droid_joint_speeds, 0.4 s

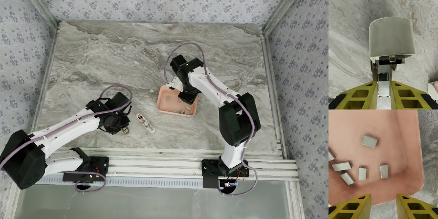R joints 30 110 84 -69 8 -31, 302 -154 70, 0 -17 -99, 88 -46 8, 26. L joints -42 79 43 -48 4 -75, 167 151 42, 4 -12 -99, 57 -81 12, 11. Camera -31 -37 909, 31 0 -95, 3 -100 0

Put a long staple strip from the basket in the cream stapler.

[0.00, 0.00, 0.00, 0.00, 0.00, 0.00, 0.73, 0.01, 0.00, -0.01, 0.02, 0.00, -0.01, 0.71]
